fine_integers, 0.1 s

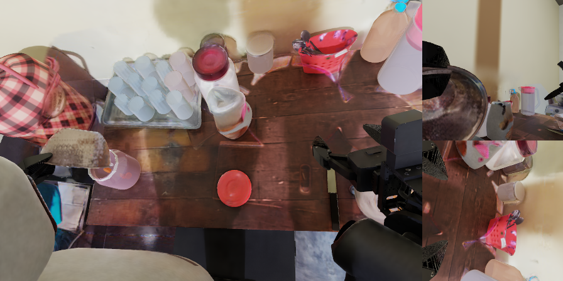R 370 -341 182, 76 21 -61, 26 -97 -1, 92. L 261 302 297, 65 -75 5, 2 -6 -100, 5. Camera 149 -202 716, 33 26 -91, 9 -97 -24
36954,-34127,18159,-26874,-3503,-13213,9240,26128,30218,29691,-6764,17516,-18630,519

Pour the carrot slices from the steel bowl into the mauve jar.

36954,-34127,18159,-26874,-3503,-13213,9240,25251,30433,29618,-6148,16912,-18726,0
